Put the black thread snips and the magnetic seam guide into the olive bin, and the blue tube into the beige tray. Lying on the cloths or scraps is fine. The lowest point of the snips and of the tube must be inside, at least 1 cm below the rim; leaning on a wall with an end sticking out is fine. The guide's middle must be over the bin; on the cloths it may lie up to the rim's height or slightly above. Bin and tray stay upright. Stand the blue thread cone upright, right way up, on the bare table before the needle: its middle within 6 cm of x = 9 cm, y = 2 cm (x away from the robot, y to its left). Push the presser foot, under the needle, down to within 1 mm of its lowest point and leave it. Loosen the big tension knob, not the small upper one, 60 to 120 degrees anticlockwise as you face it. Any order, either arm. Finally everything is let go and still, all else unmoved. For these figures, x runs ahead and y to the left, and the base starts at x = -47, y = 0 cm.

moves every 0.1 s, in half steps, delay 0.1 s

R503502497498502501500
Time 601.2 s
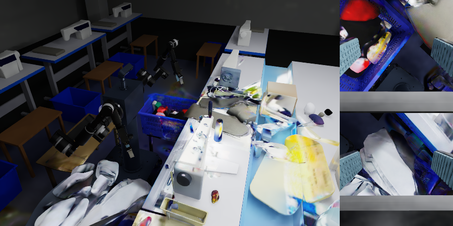C534 R436773539526596489534481408086 L522772769528595489532480407086 E500539

R509508484489508506500
R518516474480516510500
R528522466470522511500
R538522460462524512500
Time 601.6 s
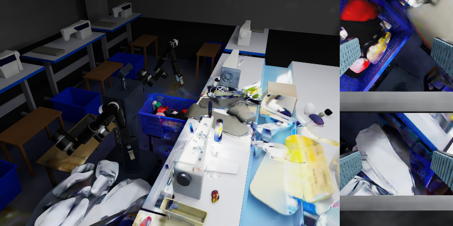C534 R439776534518595474524471408086 L522772769528595489532480407086 E500539

R551522464455522511500
R566520471450518504500
R581518487447512496500
R593516508448504487500
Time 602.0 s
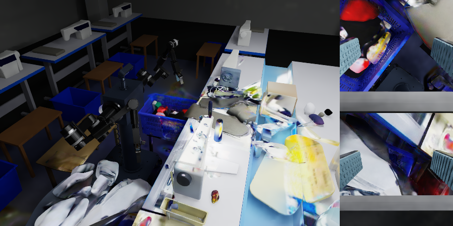C534 R451780529509583445512444418086 L522772769528595489532480407086 E500539

R604518533452494480500
R610520561460486472500
R610522587469480469500
R599524606477476468500
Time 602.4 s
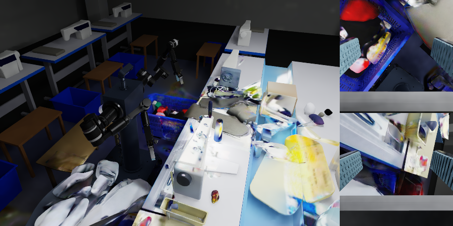C534 R476785540527555421500418443086 L522772769528595489532480407086 E500539

R583526619487474466500
R566524620495474470500
R549520608501476474500
R533512582504482482500
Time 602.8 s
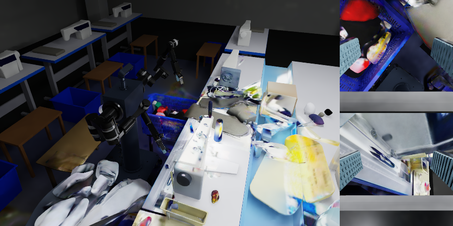C534 R491791565553542426491417445086 L522772769528595489532480407086 E500539

R518504549500490489500
R506498517500496496500
hold
R503494497
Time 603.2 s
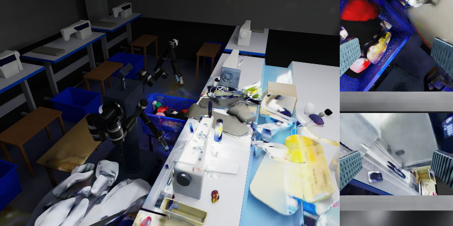C534 R493792572558541430491418444086 L522772769528595489532480407086 E500539

R504496499
R502496499
hold
hold
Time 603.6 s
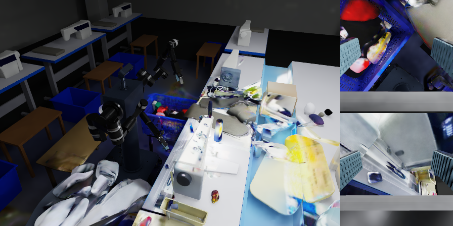C534 R493792572558541430490418444086 L522772769528595489532480407086 E500539

R510500505500500496500
R534508524508500486500
R562518547518498474500
R586522570527496462500
R600526591533494458500
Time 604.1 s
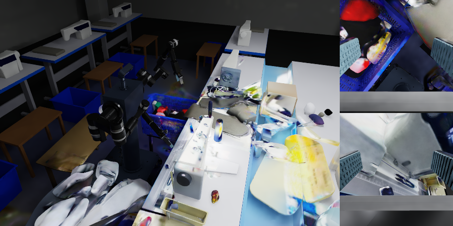C534 R503793579564538434478426436086 L522772769528595489532480407086 E500539

R606530606536492454500
R600528619540492453500
R588526627543490454500
R575522628540488459500
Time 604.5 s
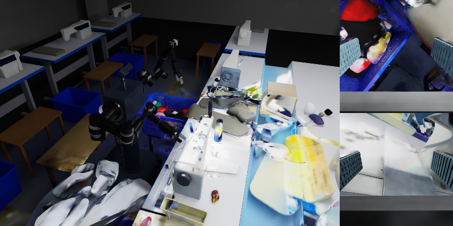C534 R525799602580529447460461417086 L522772769528595489532480407086 E500539

R557518619538488464500
R541510604532488471500
R526506580522490479500
R513504546515494488500
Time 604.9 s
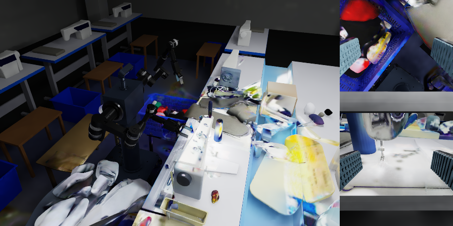C534 R538801627591519462462497408086 L522772769528595489532480407086 E500539

R504502518505498496500
hold
hold
hold
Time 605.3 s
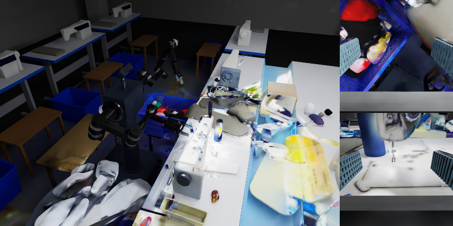C534 R538802629591518463463500407086 L522772769528595489532480407086 E500539

hold
R514506497
R548520491
R582536480
R596544473
R586542468
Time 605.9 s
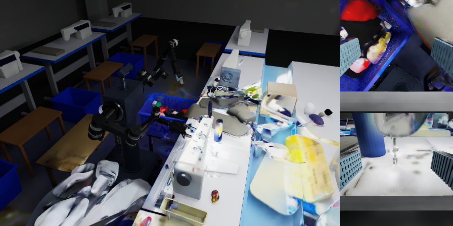C534 R554808625591518463463500407086 L522772769528595489532480407086 E500539

R555528475
R519510493
hold
hold
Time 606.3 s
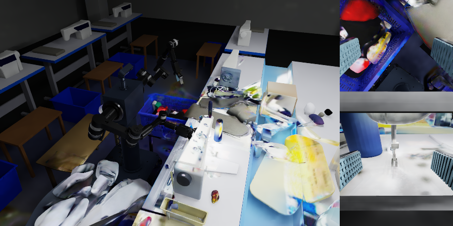C534 R560812622591518463462500407086 L522772769528595489532480407086 E500539

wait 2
R502500499500500500460
R504500499500500500460
R504500499500500500460
R506500498500500500460
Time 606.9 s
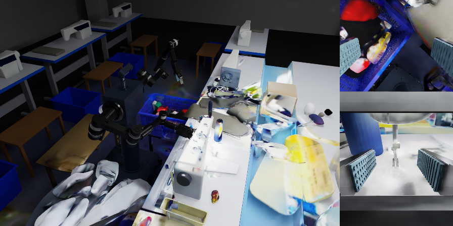C534 R561812622591518463463500407036 L522772769528595489532480407086 E500539

R506500498500500500464
R504498499500500500478
R504498499
R506500498
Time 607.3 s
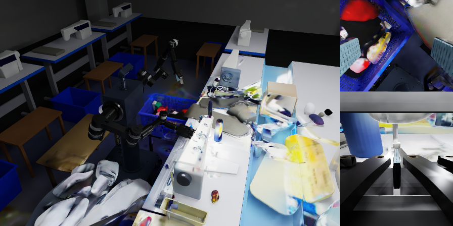C534 R562812622591518463463500407000 L522772769528595489532480407086 E500539

R504500499
R504500499
R506500498
R504500499
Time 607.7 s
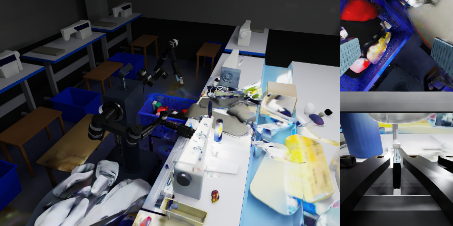C534 R562812621591518463463500407000 L522772769528595489532480407086 E500539

hold
hold
R497500499
R496500500
hold
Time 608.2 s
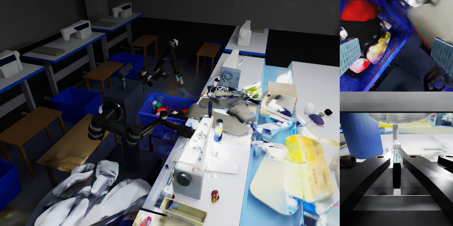C534 R562812622591518464463500407000 L522772769528595489532480407086 E500539

R498500501
R499502503
R499504503
R498504501
hold
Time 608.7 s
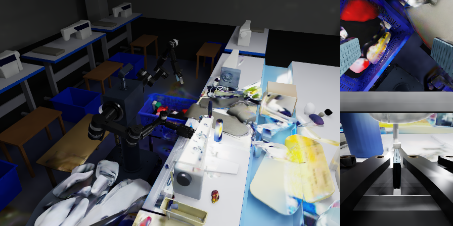C534 R562813622591518463463500407000 L522772769528595489532480407086 E500539

R500502500
R500504500
R500506500
R500504500
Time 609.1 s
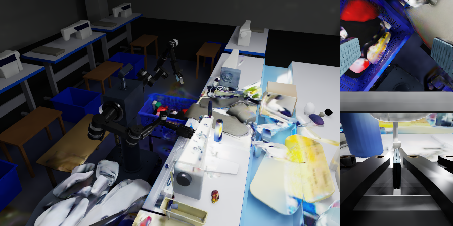C534 R562813622591517463463500407000 L522772769528595489532480407086 E500539

R500504500
R500506500
R500506500
hold
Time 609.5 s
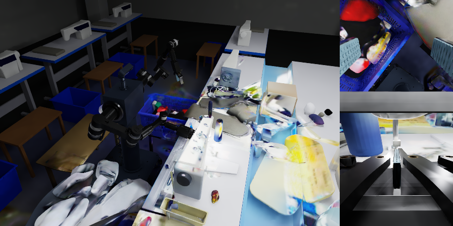C534 R562813622591517463463500407000 L522772769528595489532480407086 E500539

R499504498
R500504500
R500506500
R500506500
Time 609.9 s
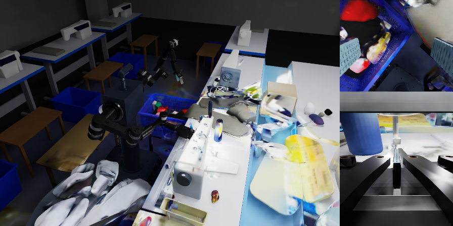C534 R562814622591517463463500407000 L522772769528595489532480407086 E500539

R500504500
R500504500
R500506500
R500506500
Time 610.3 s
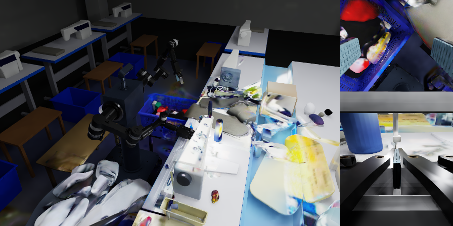C534 R562815622591517463463500407000 L522772769528595489532480407086 E500539

R500506500
R498506501
R498506501
R500506500
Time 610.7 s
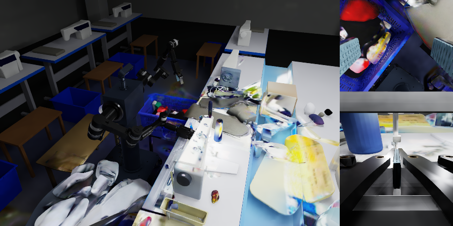C534 R562815622591516463463499407000 L522772769528595489532480407086 E500539

R500508500
R501508502
R500500500
R500500500
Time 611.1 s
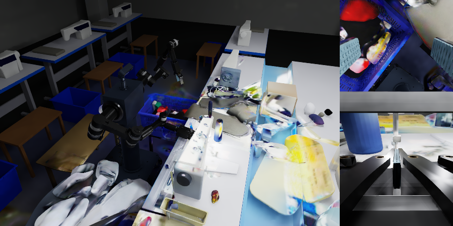C534 R562815622591516463463500407000 L522772768528595489532480407086 E500539

R500504500
hold
R497498503
R491494505
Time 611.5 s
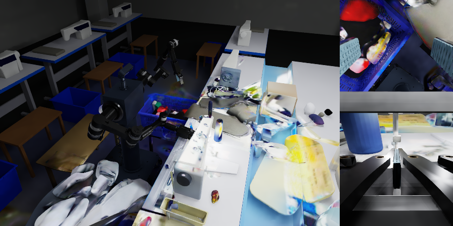C534 R562815622591517463463500407000 L522772769528595489532480407086 E500539

R471482509
R454468515
R460468513510502492514
R469472507522504483511
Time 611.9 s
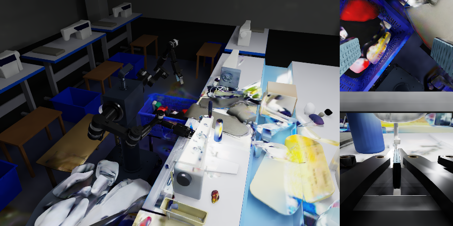C534 R554810625592517464462504407000 L522772769528595489532480407086 E500539

R470474505526504479523
R470476505527504481515
R471474502527504481523
R473474502527504481516
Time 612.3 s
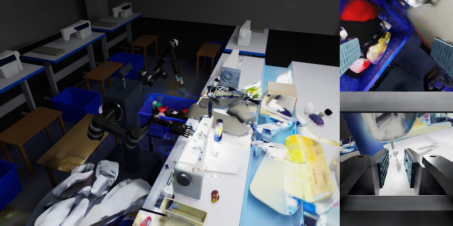C534 R548804626592511463462530412027 L522772769528595489532480407086 E500539

R473472497527502481516
R473466497529502481509
R476464494529502481507
R479462491527502481500
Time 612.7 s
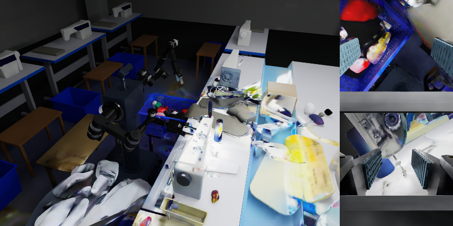C534 R542797626593505463467554423042 L522772769528595489532480407086 E500539

R481460488527502481500
R482458487529502481500
R491476493515500490500
R497494499
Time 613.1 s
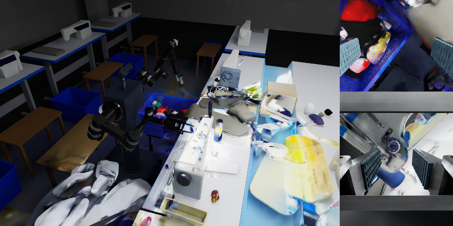C534 R539791623593501463473570434043 L522772769528595489532480407086 E500539

hold
hold
hold
R516498492
R545494477
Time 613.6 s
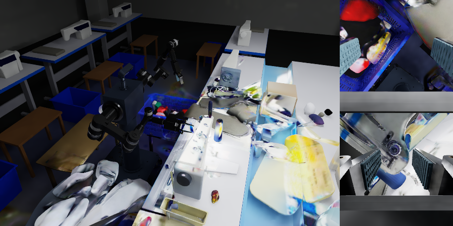C534 R539790623593501463473571434043 L522772769528595489532480407086 E500539

R550490473
R525492486
R506498498
hold
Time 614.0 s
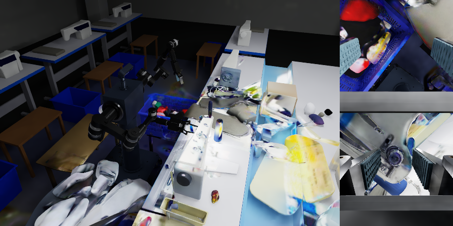C534 R546789619593501463473570434043 L522772769528595489532480407086 E500539

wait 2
R500500500500500500495
R500500500500500500495
R500500500500500500491
R500500500500500500491
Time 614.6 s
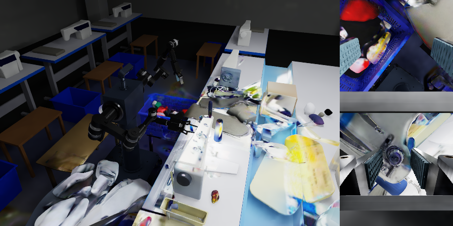C534 R546789619593501463473570434036 L522772769528595489532480407086 E500539

R500500500500500500491
R500500500500500500491
R500500500500500500491
R500500500500500500491
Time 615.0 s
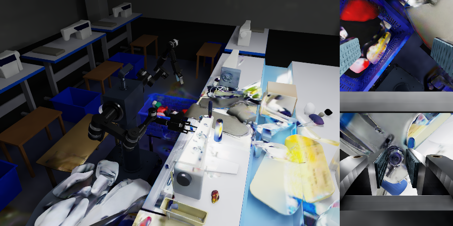C534 R546789620593501463473570434022 L522772769528595489532480407086 E500539

R500500500500500500491
R500500500500500500495
R500500500500500500495
R500500500459500515495
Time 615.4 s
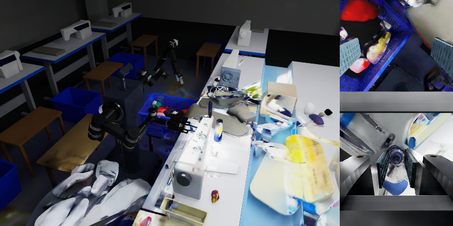C534 R546789620593501463473570434022 L522772769528595489532480407086 E500539

R500500500416500533506
R500500500411500536500
R500500500411500536500
R500500500409500536500
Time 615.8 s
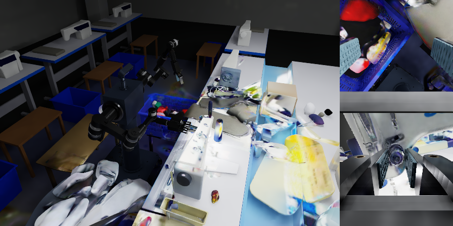C534 R546789620593501463463503407022 L522772769528595489532480407086 E500539

R500498500411500536500
R500500500411500536500
R500500500411500536500
R500500500454500519500
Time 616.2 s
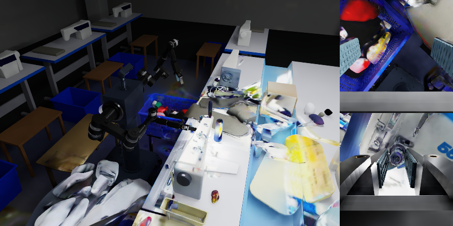C534 R546789620593501463471439426022 L522772769528595489532480407086 E500539

R500498500493500503500
hold
hold
R500500500500500500519
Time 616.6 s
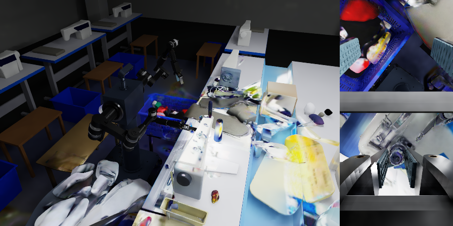C534 R546789620593501463474429434022 L522772769528595489532480407086 E500539

R501500502500500500519
R501500502500500500515
hold
hold
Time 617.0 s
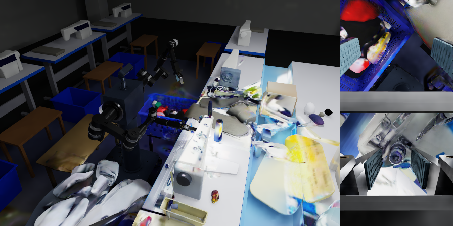C534 R546789619593501463474429434039 L522772769528595489532480407086 E500539

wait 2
R487490505
R474482510
R463470516
R456464519
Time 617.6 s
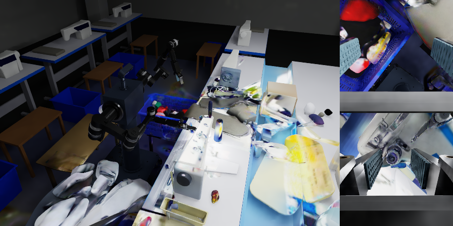C534 R542786620593501462474429434039 L522772769528595489532480407086 E500539

R474478510
R494494502
hold
hold
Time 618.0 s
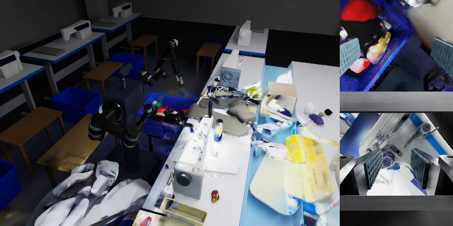C534 R538782623593501463474429434039 L522772769528595489532480407086 E500539

hold
R499502496496500506500
R496506491488500513500
R495508487483502517500
R493510481478500521500
R488514479474498527500
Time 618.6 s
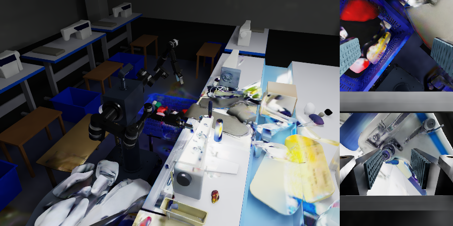C534 R536785620592508462485418444039 L522772769528595489532480407086 E500539

R483514477471500530500
R478514474468498533500
R471514473465494537500
R464512471463494539500
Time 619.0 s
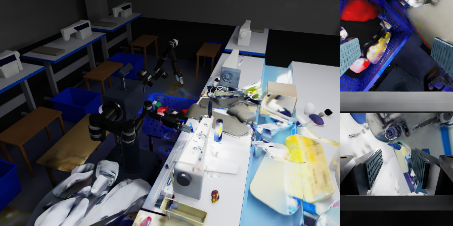C534 R531788615589522461510406468039 L522772769528595489532480407086 E500539

R455514472462492542500
R447514473460490543500
R443510472462488542500
R437510474463486544500
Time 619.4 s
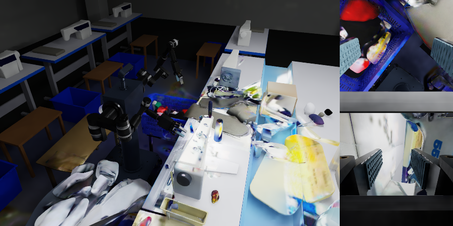C534 R520792609583539459542409499039 L522772769528595489532480407086 E500539

R431510475465486543500
R427508476466484540500
R428506478470484539500
R429506482474484538500
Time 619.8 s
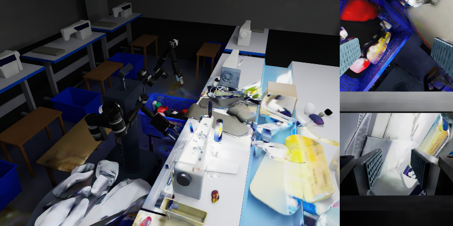C534 R504794604573553457567431528039 L522772769528595489532480407086 E500539

R432504483475484535500
R437504485477486530500
R446504488482486526500
R456504491486488520500
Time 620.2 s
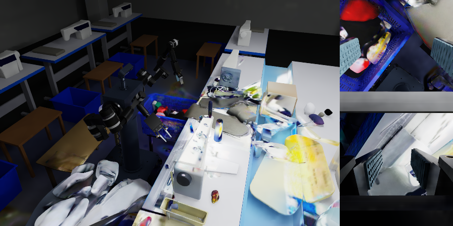C534 R491796601564562455576456548039 L522772769528595489532480407086 E500539

R467502493492494514500
R482502496496496508500
R493498498
R497500499
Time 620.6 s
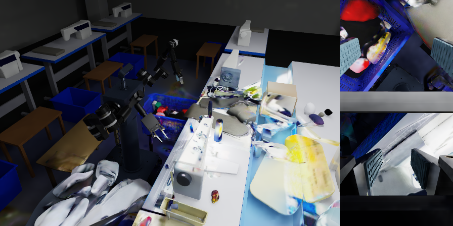C534 R486796600562564454577463552039 L522772769528595489532480407086 E500539

R500500500
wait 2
R496506489502504506500
R482520464507510519500
R464536439515518535500
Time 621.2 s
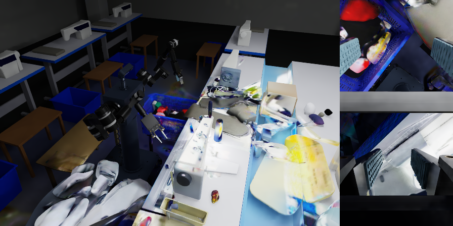C534 R484797597556569454581467549039 L522772769528595489532480407086 E500539

R446546429528524547500
R432546433539524552500
R425538447546520549500
R427526465552518542500
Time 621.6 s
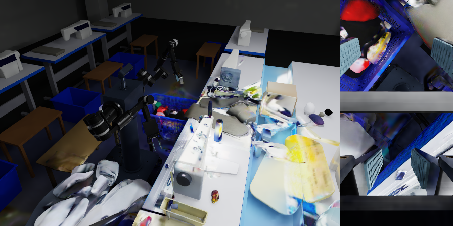C534 R470807583519593470595490531039 L522772769528595489532480407086 E500539

R442512481553516534500
R460500489543510523500
R477496496526506512500
R492498496510504503500
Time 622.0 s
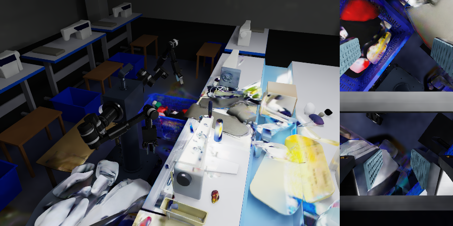C534 R461808580500600499598500521039 L522772769528595489532480407086 E500539

hold
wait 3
B505500499
B510500497
B515499495
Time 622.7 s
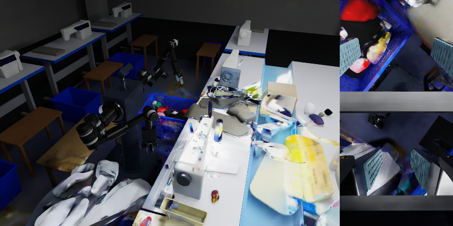C534 R461808580500600500598500521039 L522772769528595489532480407086 E500539

B518499494
B518499494
B518498494
B518498493
